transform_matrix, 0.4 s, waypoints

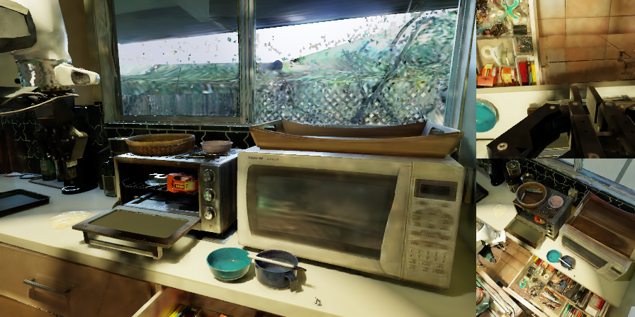R 369 -11 301, 10 4 -99, -6 100 3, 14. Camera 25 -605 436, 86 48 -19, 48 -88 -1
matrix: -0.993 -0.064 0.101 0.369 -0.061 0.997 0.038 -0.011 -0.103 0.031 -0.994 0.301; gripper: 0.014

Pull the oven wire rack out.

matrix: -0.925 -0.108 0.363 0.522 -0.084 0.993 0.083 0.072 -0.370 0.046 -0.928 0.266
